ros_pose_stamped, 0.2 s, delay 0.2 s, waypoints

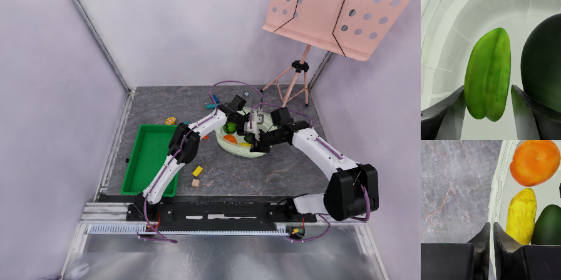R 254 -142 126, 8 73 -68, 99 -13 -2, 4. L 415 -162 28, -1 -76 -66, -99 11 -11, 50. Camera -111 13 855, 49 3 -87, 1 -100 -3
right_pose: {position: {x: 0.2538, y: -0.1417, z: 0.1261}, orientation: {x: -0.692, y: -0.601, z: -0.296, w: 0.270}}
right_gripper: {position: 0.0042}
left_pose: {position: {x: 0.4152, y: -0.1623, z: 0.0280}, orientation: {x: 0.588, y: -0.695, z: 0.312, w: 0.273}}
left_gripper: {position: 0.0504}

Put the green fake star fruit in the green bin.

right_pose: {position: {x: 0.2540, y: -0.1419, z: 0.1258}, orientation: {x: -0.689, y: -0.603, z: -0.297, w: 0.270}}
right_gripper: {position: 0.0000}
left_pose: {position: {x: 0.4166, y: -0.1633, z: 0.0309}, orientation: {x: 0.585, y: -0.695, z: 0.317, w: 0.270}}
left_gripper: {position: 0.0315}
